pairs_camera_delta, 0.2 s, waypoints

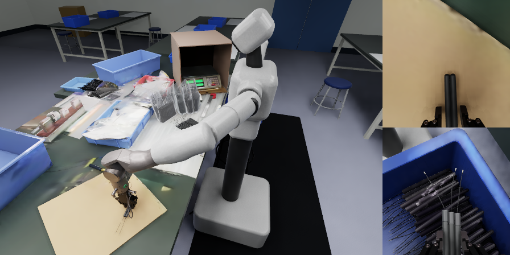R 361 -138 1660, -38 90 20, -73 -43 54, 24. L -269 339 876, 1 77 64, 98 13 -16, 25. Camera 818, 0 -80 -61

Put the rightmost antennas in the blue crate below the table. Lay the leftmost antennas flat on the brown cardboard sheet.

R: position x=+5 y=+16 z=+10 rotation rx=-0.2 ry=+0.2 rz=-0.9 grip=+10 | L: position x=+0 y=+0 z=-1 rotation rx=+0.2 ry=-0.4 rz=-0.2 grip=+1
